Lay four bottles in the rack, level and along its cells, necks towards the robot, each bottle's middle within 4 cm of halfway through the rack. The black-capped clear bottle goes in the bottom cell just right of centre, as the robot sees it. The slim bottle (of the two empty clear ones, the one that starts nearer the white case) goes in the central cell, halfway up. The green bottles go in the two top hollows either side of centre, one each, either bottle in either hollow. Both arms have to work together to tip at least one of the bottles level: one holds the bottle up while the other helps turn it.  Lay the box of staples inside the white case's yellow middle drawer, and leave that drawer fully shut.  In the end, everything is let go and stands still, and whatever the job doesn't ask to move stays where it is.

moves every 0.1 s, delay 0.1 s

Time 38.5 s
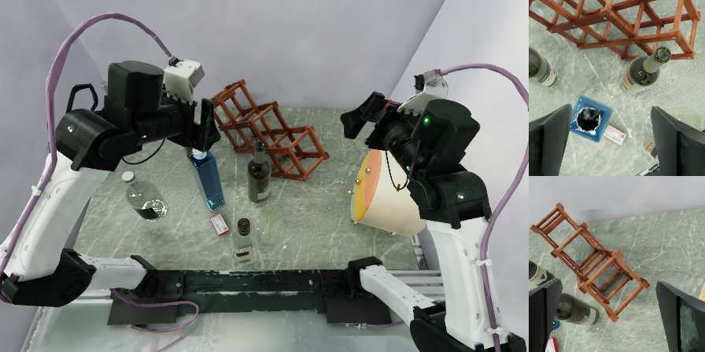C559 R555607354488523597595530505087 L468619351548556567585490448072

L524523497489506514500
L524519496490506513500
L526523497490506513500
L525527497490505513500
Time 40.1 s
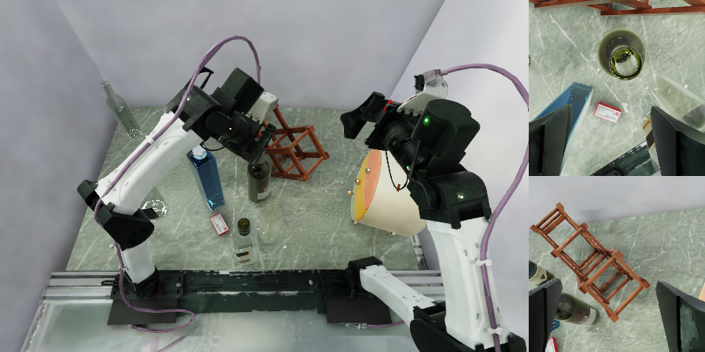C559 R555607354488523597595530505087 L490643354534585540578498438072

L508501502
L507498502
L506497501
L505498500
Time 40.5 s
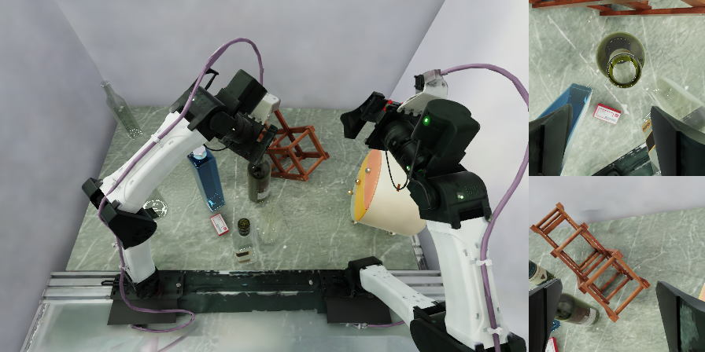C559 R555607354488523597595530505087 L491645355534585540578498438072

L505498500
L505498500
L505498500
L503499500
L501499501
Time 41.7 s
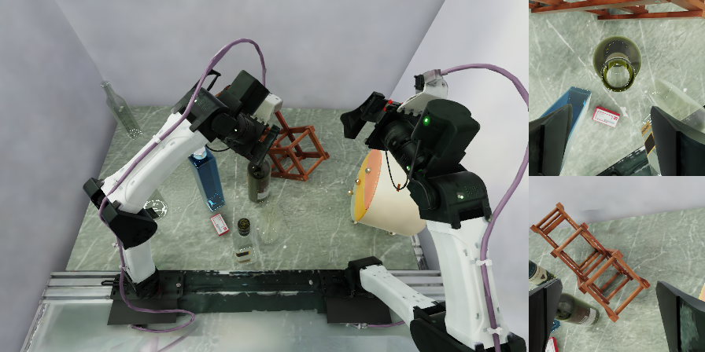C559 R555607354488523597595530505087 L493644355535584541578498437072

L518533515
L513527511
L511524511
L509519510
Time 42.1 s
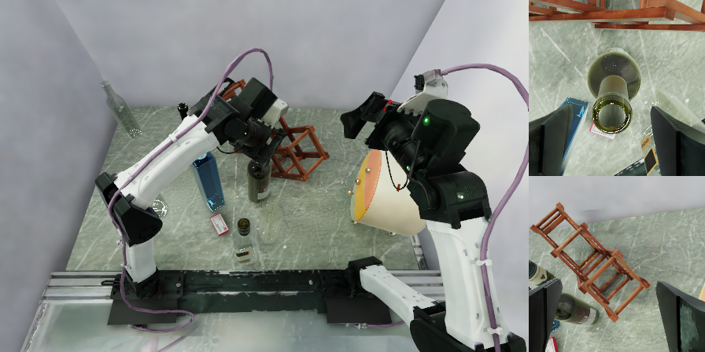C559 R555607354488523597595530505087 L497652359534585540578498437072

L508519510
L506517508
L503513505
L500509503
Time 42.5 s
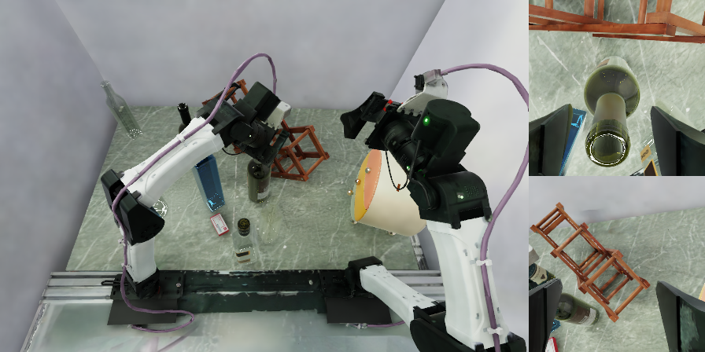C559 R555607354488523597595530505087 L499655361535584541578498437072

L498507501
L498506500
L497507500
L497506499
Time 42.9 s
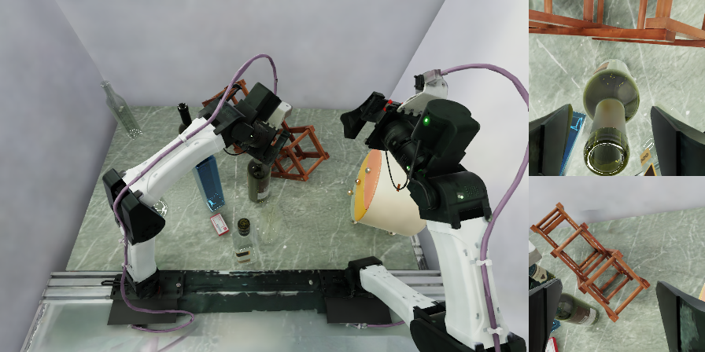C559 R555607354488523597595530505087 L500656362536584542578498437072

L498504500499500502460
L499501500499500501460
L499499501500500501460
L499499501500500501466
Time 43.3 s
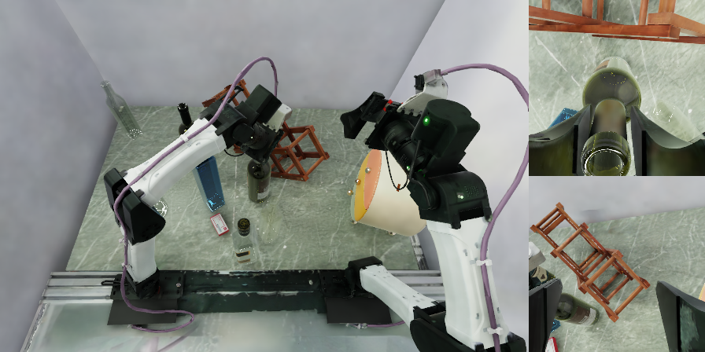C559 R555607354488523597595530505087 L500658362534585541577499437032

L499497500500500500470
L499497499500500500473
L499497499500500500473
L500497499500500500473
L500486500
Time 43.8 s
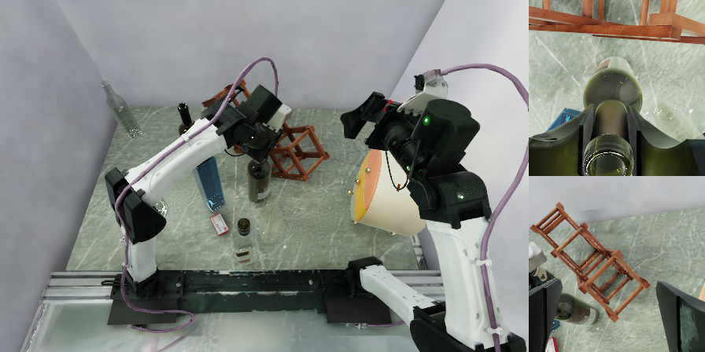C559 R555607354488523597595530505087 L500658362534585540577499437028

L500475500501500499490
L500476500
L500477500503500496490
L500481501504500495490
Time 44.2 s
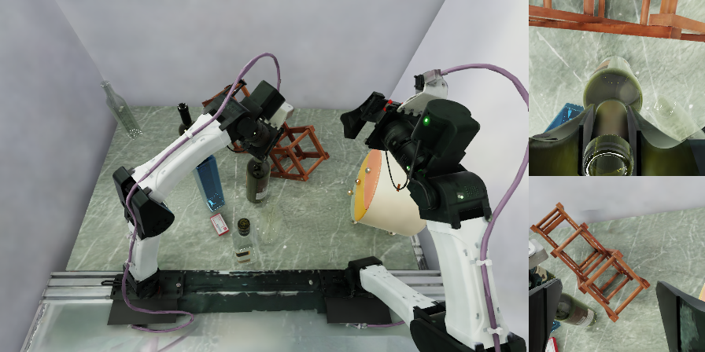C559 R555607354488523597595530505087 L499657362531587538578500437028

L501483501504500495490
L503483502505500495490
L504482502505500494490
L504482503505500494490
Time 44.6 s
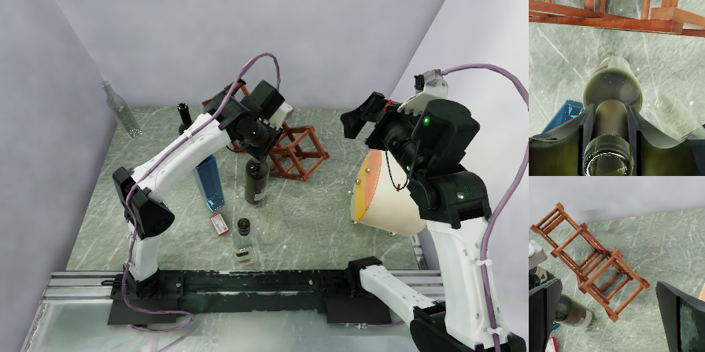C559 R555607354488523597595530505087 L499657361531588537578500437028

L503483504505500494490
L504483503505500495490
L504484502504500495490
L503488501503500496490
L501493501502500498490
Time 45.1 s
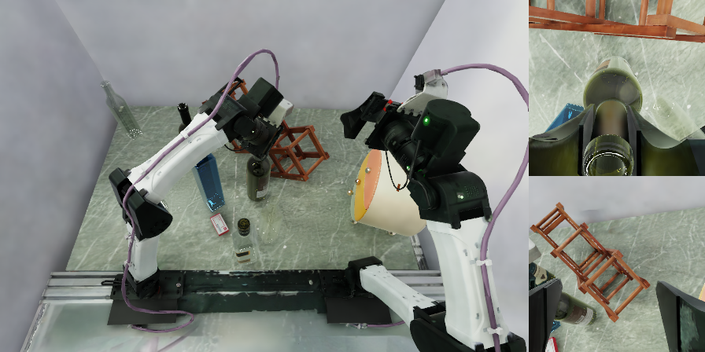C559 R555607354488523597595530505087 L499654362533585540578499437028

L501498501
hold
L501502501
L501503500
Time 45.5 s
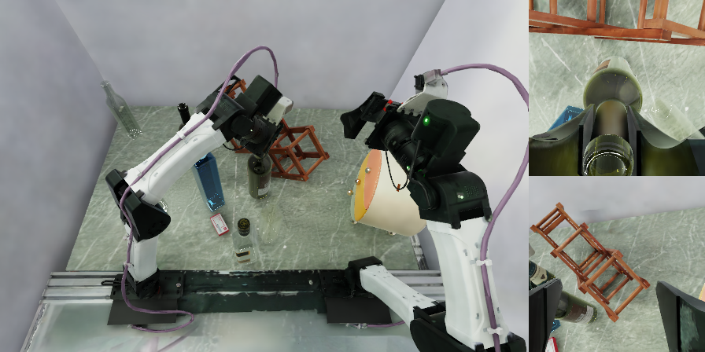C559 R555607354488523597595530505087 L500652362535584542577499437028

L501502500
L500503501
L500502501
L500502501
L501502500
L501503500
L500503500
L500504500
L500504500
L491498495500501502490
L482493489500502503490
L480480488505505501490
L478467487510507498490
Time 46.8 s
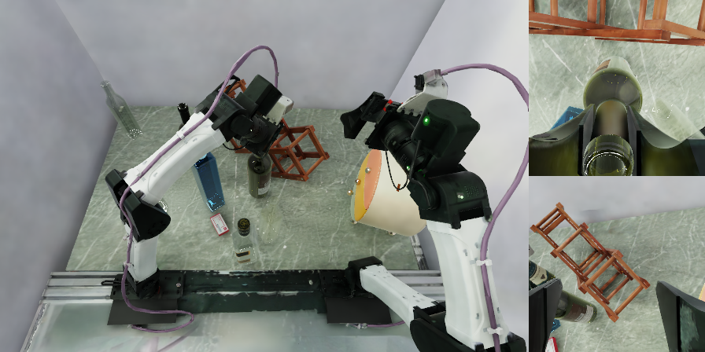C559 R555607354488523597595530505087 L499651362535584542577500436028

L481472473507509499490
L486482462504511500490
L493496461500510502490
L490506458495508505490
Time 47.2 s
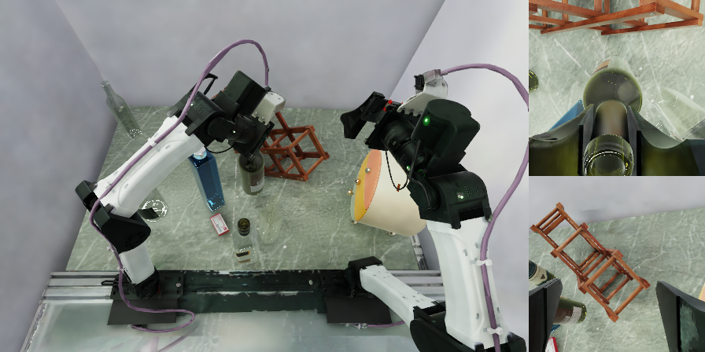C559 R555607354488523597595530505087 L493642355539580545573503431028

L486509456492506506490
L480508458490504507490
L471505454490503508490
L468503452490503508490
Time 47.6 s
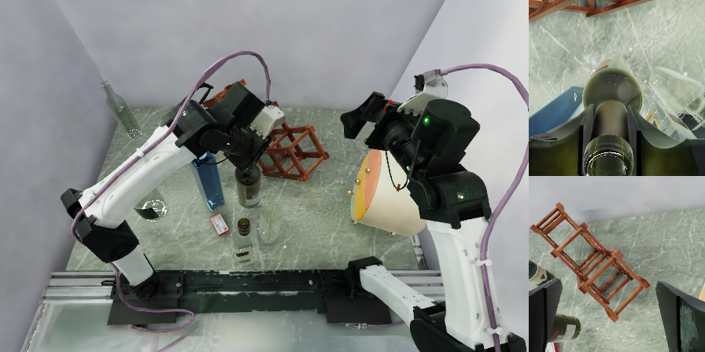C559 R555607354488523597595530505087 L491642345540583539567502426028

L474505460491502506490
L480501475496500500490
L487496490501498494490
L480500491501495496490
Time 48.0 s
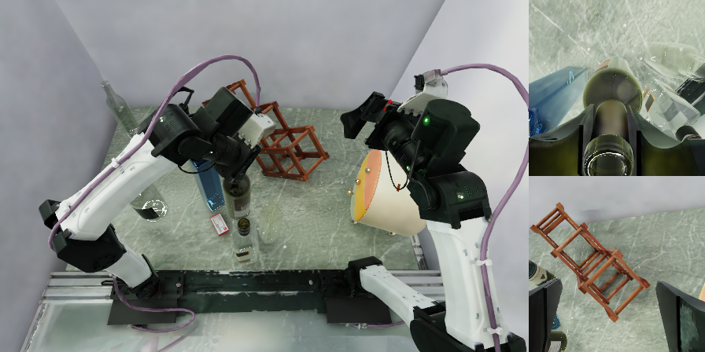C559 R555607354488523597595530505087 L485639336540585535565501424028

L471501488500492498490
L472503489499492500490
L467510484496493505490
L464516481493495510490
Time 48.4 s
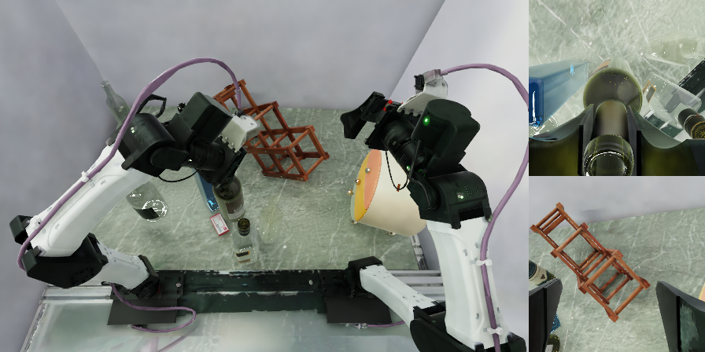C559 R555607354488523597595530505087 L478637332543582539567500426028

L466520481492496512490
L460522477491496514490
L456521475491496515490
L461519478492497514490
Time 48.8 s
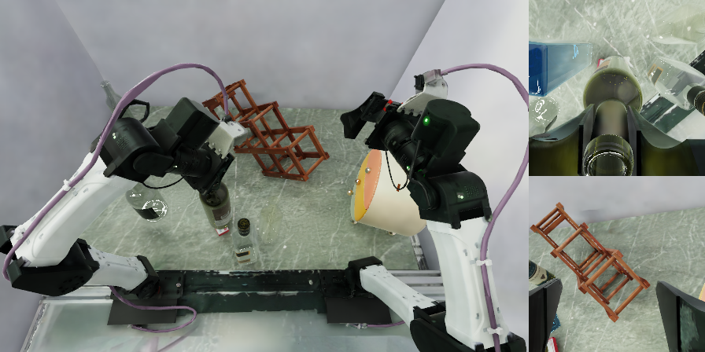C559 R555607354488523597595530505087 L470638327538585537569501427028

L456517478492496515490
L453518478492496516490
L456519480493496515490
L453518481495494511490
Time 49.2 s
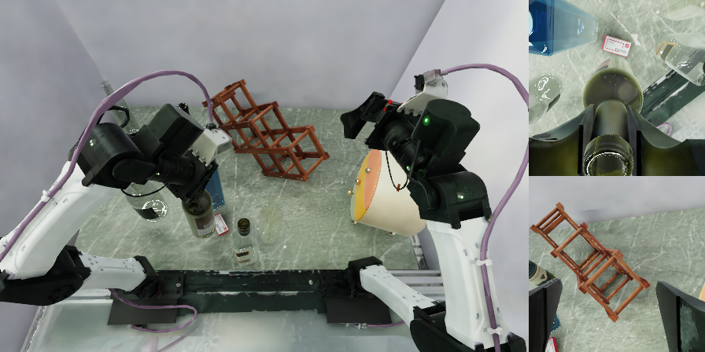C559 R555607354488523597595530505087 L461638322532588536571503430028

L452516483496492506490
L462515488496493504490
L474514496497493502490
L488515504497494501490
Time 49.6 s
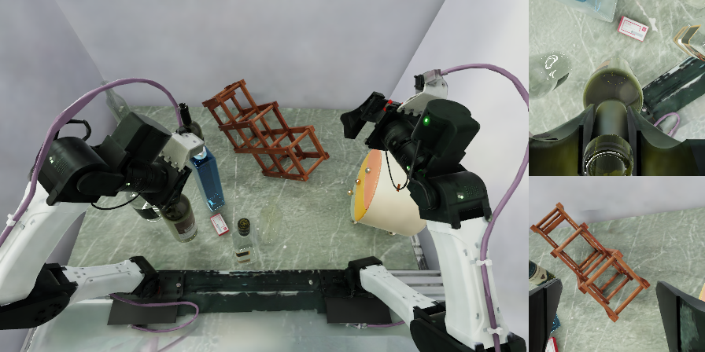C559 R555607354488523597595530505087 L448638319528587541578505437028

L495517512497493499490
L497515518499491496490
L497516517500492496490
L499518513500495497490
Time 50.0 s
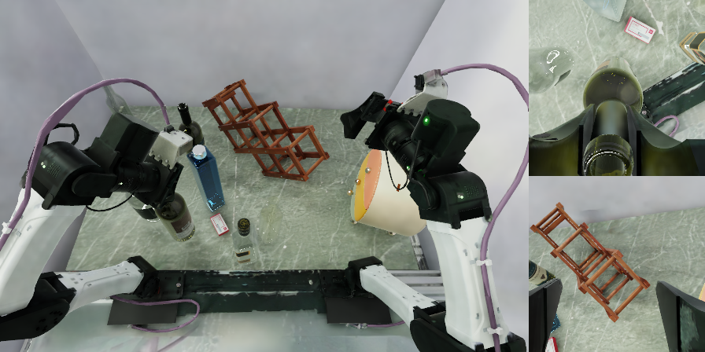C559 R555607354488523597595530505087 L445640321527586544583502444028

L500520508499497499490
L501520507498498500490
L501519507497498500490
L500518507497497500490
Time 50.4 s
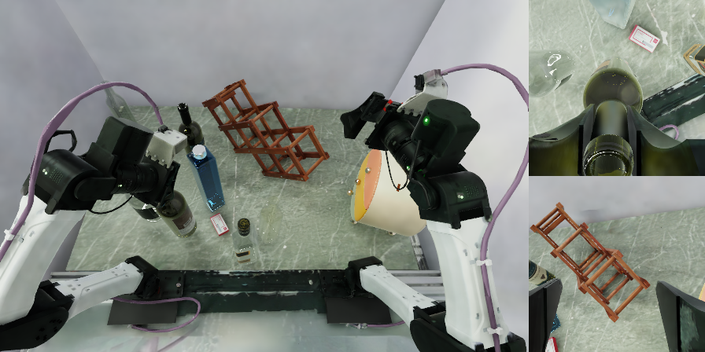C559 R555607354488523597595530505087 L443643323527584547586501448028

L500518507498497500490
L501517506498498500490
L502515504
L502512504497499500490
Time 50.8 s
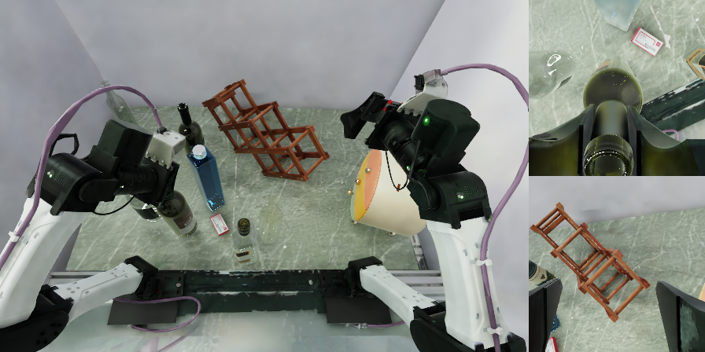C559 R555607354488523597595530505087 L443645324526584548587501451028

L503511504497500500490
L502511503496500501490
L503511503496500501490
L503512502496500501490
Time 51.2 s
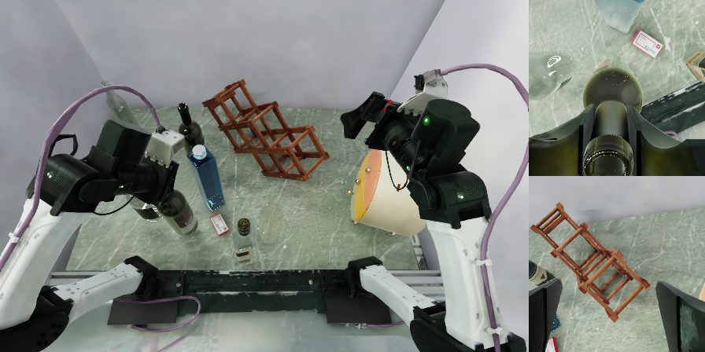C559 R555607354488523597595530505087 L443645325527583549587500451028

L502511502496500501490
L502508502497500501490
L501504501
hold
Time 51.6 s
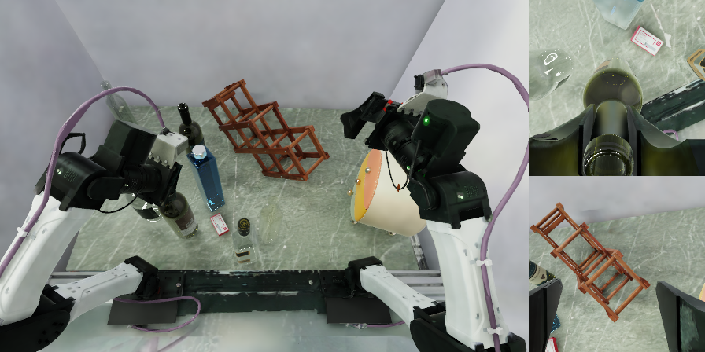C559 R555607354488523597595530505087 L443648325526585546587500451028

hold
hold
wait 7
L499503499
L499506499
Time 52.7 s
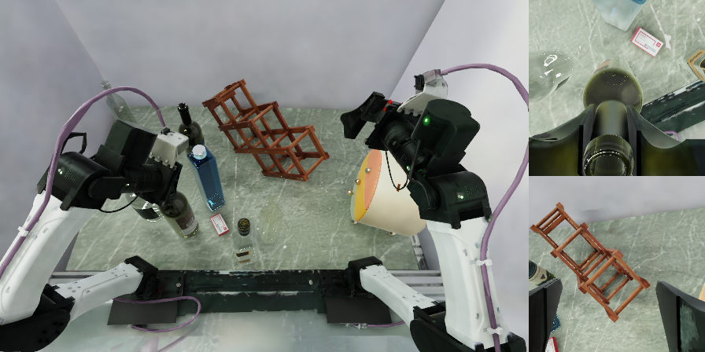C559 R555607354488523597595530505087 L443648325526585546587500451028

L500509499
L501508501
L502507503
L502506504
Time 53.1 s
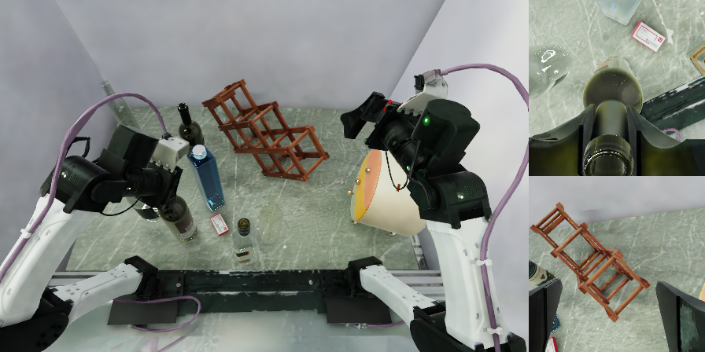C559 R555607354488523597595530505087 L443651324525586544587500451028

L502507504
L502507504
L502507504
L502506504
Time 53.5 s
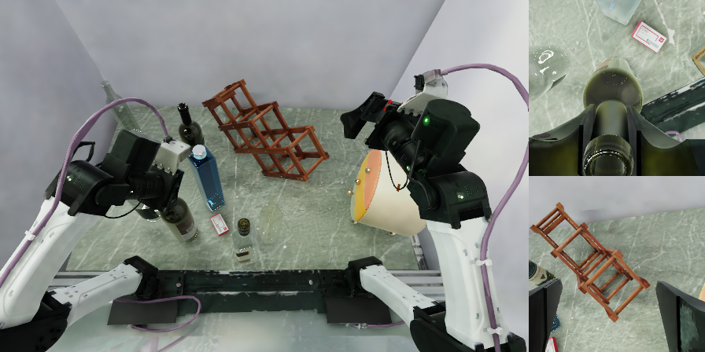C559 R555607354488523597595530505087 L443654324525586545587500451028

L502507505
L502507504
L502504504
L502504504
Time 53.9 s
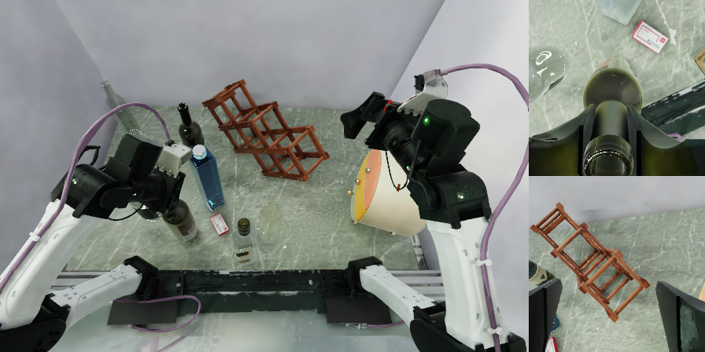C559 R555607354488523597595530505087 L443657324525586545587500451028

L502504504
L502507504
L502505503
L501507503
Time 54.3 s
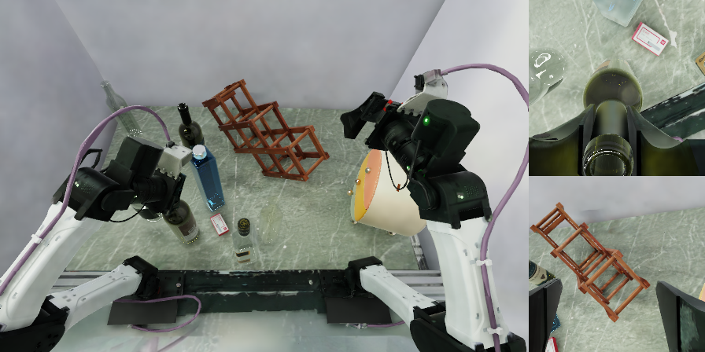C559 R555607354488523597595530505087 L443658324526585546587500451028

L501510503
L500513502
L500513500497500502490
L500500500500500500490
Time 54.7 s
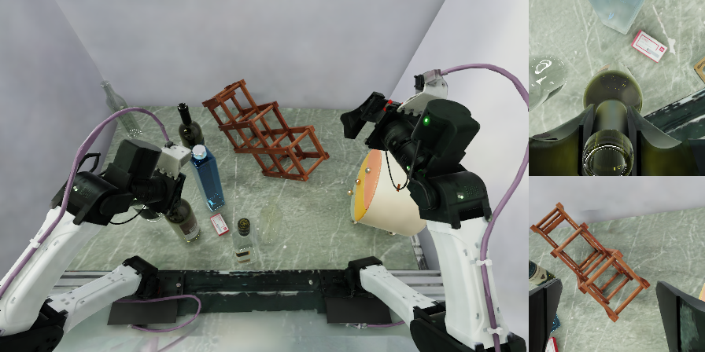C559 R555607354488523597595530505087 L444658325528582549587500451028

L500500500500500500490
hold
hold
R491504492498497498500 L500501501499500501533
R481508485495494496500 L500501501499500501533
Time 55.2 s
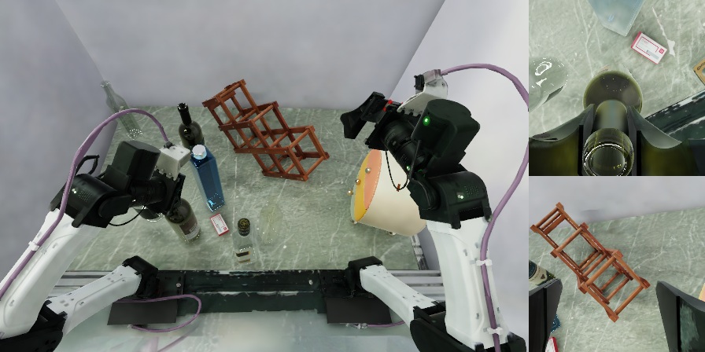C559 R555607354488523597595530505087 L444658325529582550587500451028

R472514477492490494500 L500501501499500501531
R469517472490488492500 L499503499
R478513474492491492500 L498503497
R479513472492492491500 L496495492
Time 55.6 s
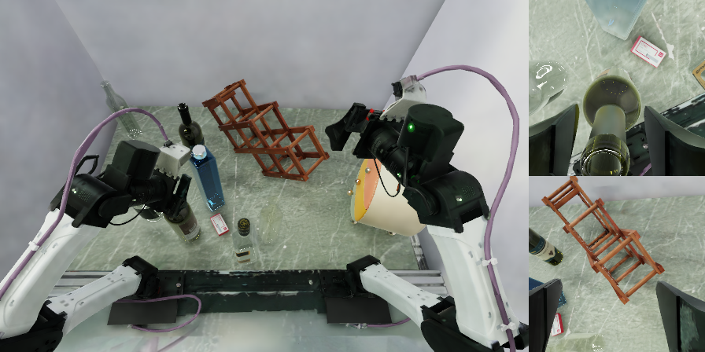C559 R545611348476530592595526516087 L444658326529581551587500451060

R479514471492492490500 L493488488
R480514472492492491500 L491484485
R480516473492493490491 L490483482
R481517473491493490491 L488485479496500502500
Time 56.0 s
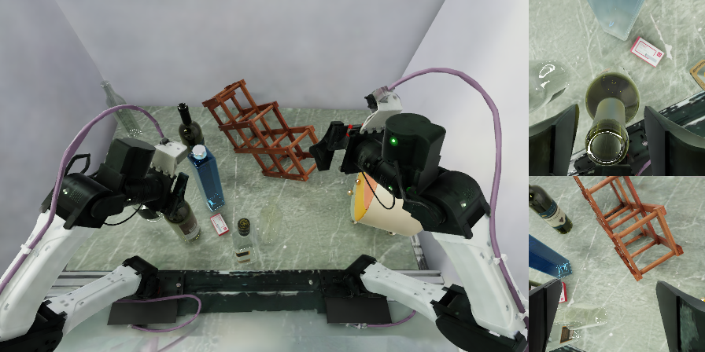C559 R536615339467539586594519528086 L443653325530580553587500451060

R481516473492493491493 L488487478496500502500
R481516472492494491494 L488486478496500502500
R482517471493494491495 L488487477496500502500
R481515471493494491500 L488487478495500502500
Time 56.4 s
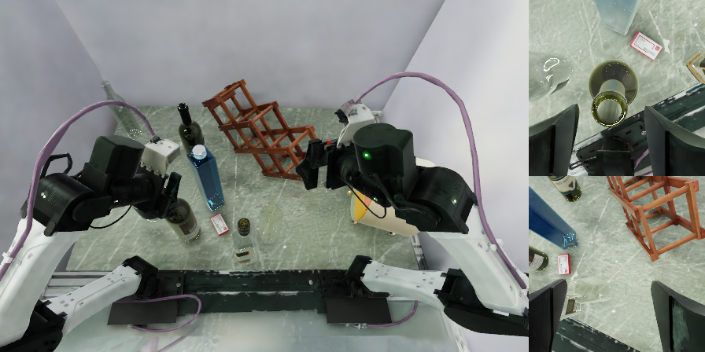C559 R527620331460549578591513538075 L441647321530579553587500451060

R482515471494494491500 L491485483494497501500
R482515471494495491500 L494484489491495501500
R481516470494495490500 L496485495489493501500
R482515470495495491500 L497489501487490499500
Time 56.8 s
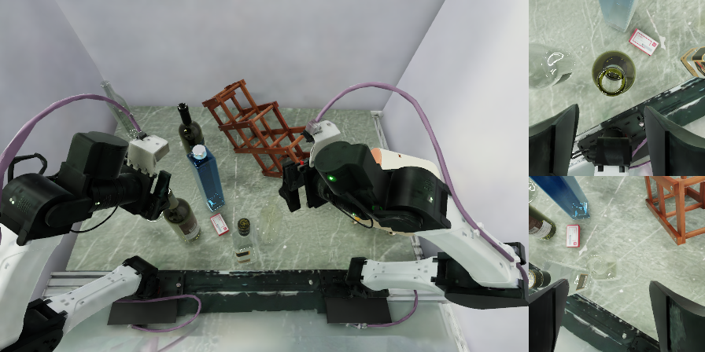C559 R517626321457559568587507549074 L440639318530579554588499452060

R482514470495495491500 L497494502486488497500
R482516471496496491500 L497495502486486494500
R481516471496496491500 L499496502487486492500
R480518472497496491500 L500498503488485491500
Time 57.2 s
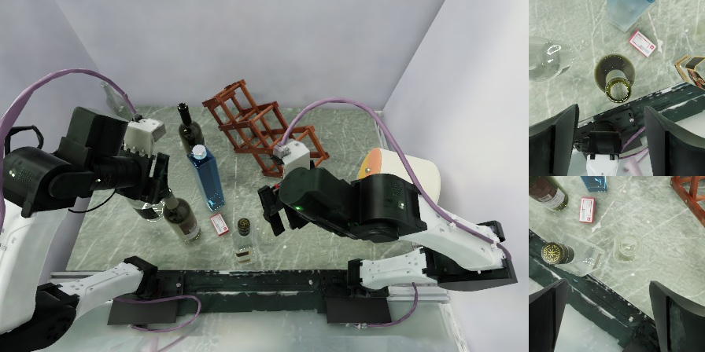C559 R508632310456567559582503558074 L439635323527582550593492463060

R481518473497496492500 L501500504488486491500
R479522480498497493500 L501502505488485491500
R478525487499497494500 L501503507488485490500
R477526492499498495500 L501504506488485490500
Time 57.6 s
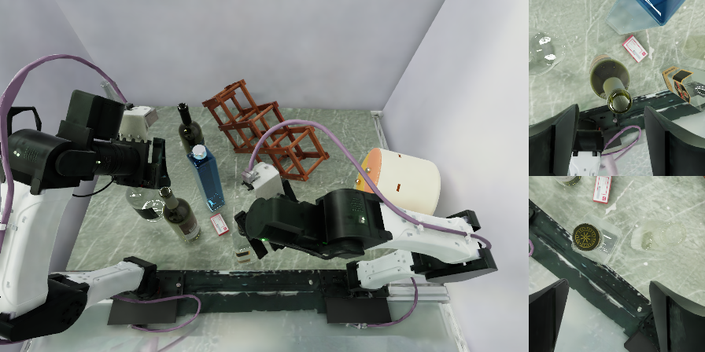C559 R500639301458573553577498564074 L439635327526584547596483479060

R483520494499499497500 L500505509487483489500
R489513495 L499504511487481488500
R495505496 L498506515486480487500
R499502497 L498508516485479486500
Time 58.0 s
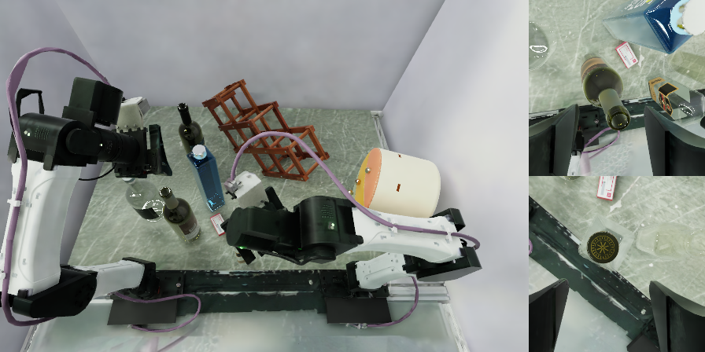C559 R495644300460575552576495565074 L437636333525586544596473498060

R500502497 L498509516485479485505
R500502497 L499508516486478485505
R501503498 L499507517486478485505
R501502499 L499507518487478485500
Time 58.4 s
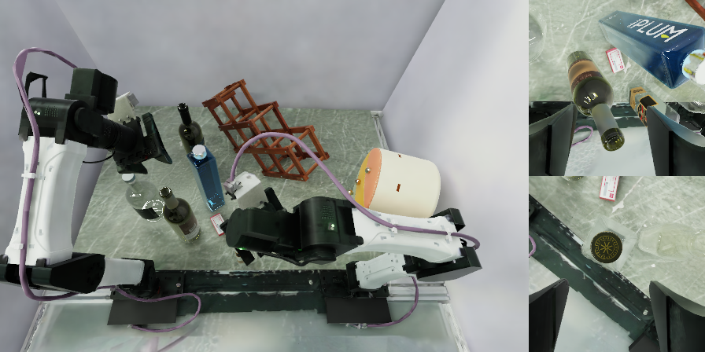C559 R495644300459575552576496565074 L435639340526588539590463523064

R501502500 L497507520487478484500
L497508520487477484500
L497507521487478484500
L498506522487478484500
